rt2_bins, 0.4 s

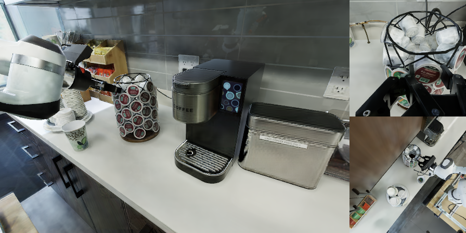R 535 29 249, 87 -1 -49, -2 -100 0, 47. Camera 171 -542 462, 70 54 -47, 60 -80 -3

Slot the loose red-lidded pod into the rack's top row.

0 128 129 128 129 128 128 160
